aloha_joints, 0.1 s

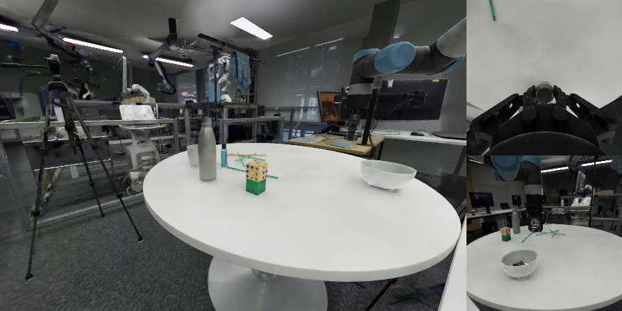R joints -217 -83 110 -117 -90 -61, 480 -200 176, 0 0 -100, 39 -92 0, 42. Camera 175 566 270, 81 -52 -26, -54 -84 1
[-3.794, -1.443, 1.916, -2.040, -1.575, -1.057, 0.49]

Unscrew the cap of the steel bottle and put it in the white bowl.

[-3.964, -1.589, 2.175, -2.155, -1.574, -0.819, 0.02]
